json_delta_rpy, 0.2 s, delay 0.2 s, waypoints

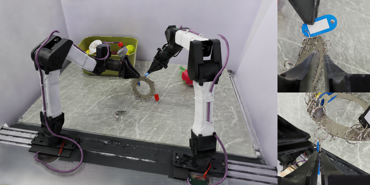R 367 -55 190, 12 62 -78, -10 -77 -63, 3. L 345 6 172, 3 -100 -8, -100 -3 0, 14. Camera -452 -143 705, 77 14 -62, 17 -98 0

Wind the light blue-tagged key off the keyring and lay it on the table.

{"right": {"position": {"x": -15.0, "y": -16.5, "z": 0.1}, "rotation": {"roll": 0.3, "pitch": 3.8, "yaw": -5.1}, "grip": 0.00}, "left": {"position": {"x": 0.0, "y": -13.3, "z": -16.3}, "rotation": {"roll": -4.3, "pitch": 0.4, "yaw": 3.3}, "grip": 0.15}}
